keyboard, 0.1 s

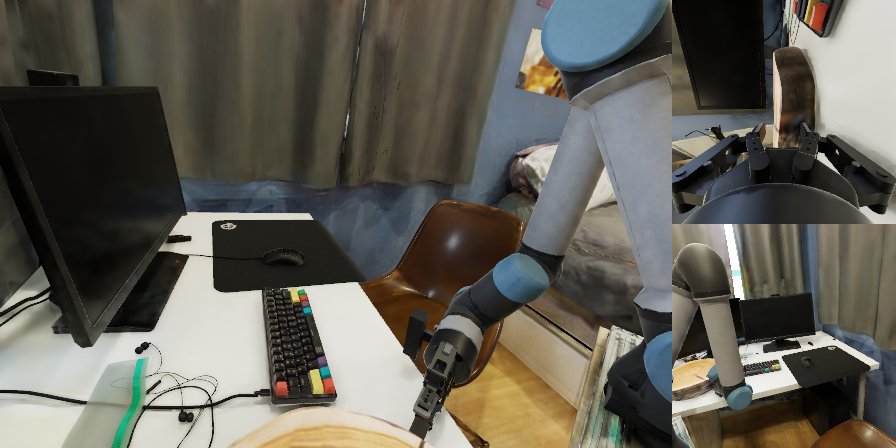R 164 389 313, -55 14 -82, 8 99 11, 56. Camera 454, 5 36 93, 99 -13 0

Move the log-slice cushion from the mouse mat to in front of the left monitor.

> d2 r2 w1
